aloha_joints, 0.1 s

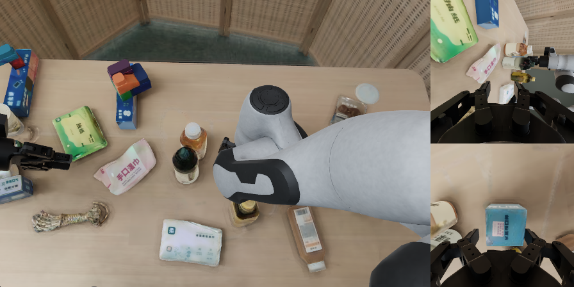R joints 6 8 16 -150 -2 156 -4, 397 -78 77, -2 2 -100, -29 -96 -1, 85. L joints 28 20 16 -132 -47 93 26, 355 370 136, 6 -89 -45, 4 -45 89, 45. Camera 112 12 895, 38 -1 -92, 5 -100 3
[0.496, 0.347, 0.285, -2.304, -0.814, 1.631, 0.461, 0.53, 0.105, 0.134, 0.285, -2.611, -0.035, 2.725, -0.076, 1.00]

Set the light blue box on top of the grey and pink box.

[0.496, 0.347, 0.285, -2.304, -0.814, 1.631, 0.461, 0.53, 0.108, 0.103, 0.275, -2.615, -0.062, 2.715, -0.058, 1.00]
